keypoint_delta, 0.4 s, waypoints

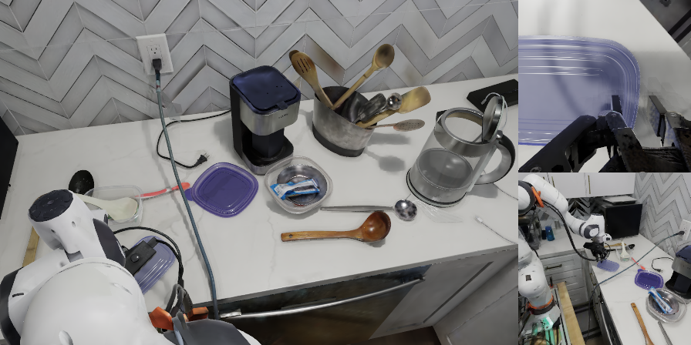R -329 845 334, 0 100 0, -59 0 -81, 30. Camera 865, 0 78 62, 100 0 0

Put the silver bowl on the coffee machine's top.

R532398495492500504500501509
